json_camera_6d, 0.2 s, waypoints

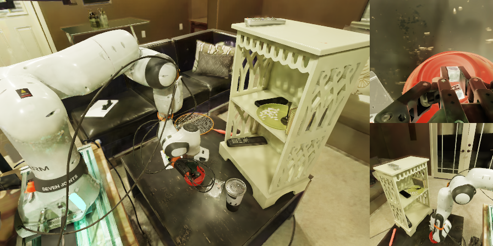R 34 297 1074, 3 81 58, -59 -45 67, 16. Camera 895, -4 -81 -58
{"arm": {"position": [0.034, 0.297, 1.074], "rotation": [-0.805, 0.366, -0.468, -0.593, -0.454, 0.665], "gripper": 0.016}}

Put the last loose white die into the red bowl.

{"arm": {"position": [0.034, 0.290, 1.068], "rotation": [-0.805, 0.365, -0.467, -0.592, -0.454, 0.665], "gripper": 0.027}}
